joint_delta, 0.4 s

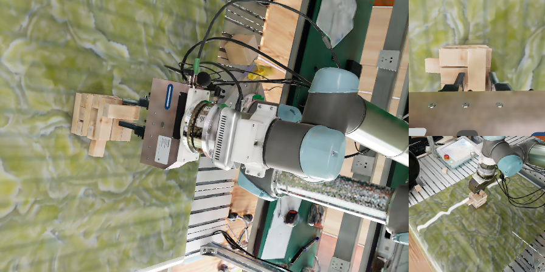R joints -13 -89 109 -121 -88 -12, 540 6 91, 16 0 -99, 0 -100 0, 31. Camera 1088 -54 665, -81 10 -58, -59 -18 79

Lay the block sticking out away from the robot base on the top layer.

R512495474539487620499
